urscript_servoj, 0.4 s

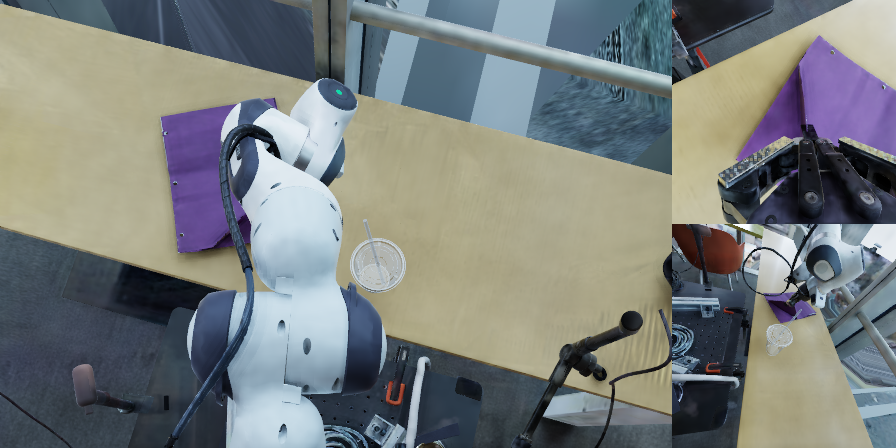R joints 8 38 6 -102 25 122 27, 543 223 72, -35 36 -87, 53 84 13, 2. Camera 177 -35 1422, 26 7 -96, 28 -96 0
servoj([0.1351, 0.6714, 0.1075, -1.7815, 0.4295, 2.1241, 0.4647])
rq_move(249)

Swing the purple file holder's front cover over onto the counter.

servoj([0.1788, 0.5702, 0.0901, -1.9075, 0.4027, 2.2429, 0.5015])
rq_move(254)
